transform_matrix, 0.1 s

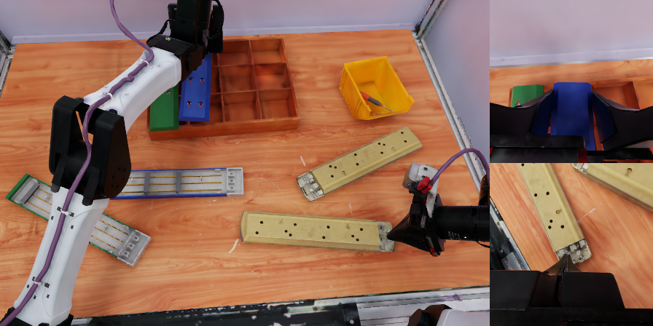R 195 -301 48, 24 73 -64, 86 -47 -21, 0. L 667 92 94, 91 2 -42, 1 -100 -2, 63. Camera 7 -1 697, 46 -2 -89, -1 -100 2
right matrix: 0.450 0.860 0.240 0.195 0.505 -0.467 0.726 -0.301 0.736 -0.206 -0.645 0.048; gripper: 0.000
left matrix: 0.423 0.013 0.906 0.667 -0.014 -1.000 0.021 0.092 0.906 -0.022 -0.422 0.094; gripper: 0.063

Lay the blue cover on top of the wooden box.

left matrix: 0.386 0.094 0.918 0.677 0.030 -0.996 0.090 0.102 0.922 -0.008 -0.387 0.093; gripper: 0.022
